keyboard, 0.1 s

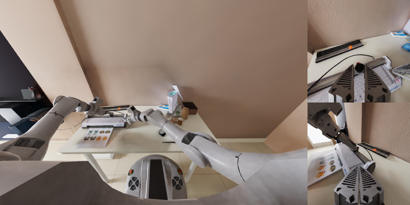R -274 533 605, -75 49 44, 50 0 86, 0. L -414 511 658, 23 72 66, 95 -1 -33, 41. Base. Camera 614, 0 51 86, 100 0 0

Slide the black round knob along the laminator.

L> a15
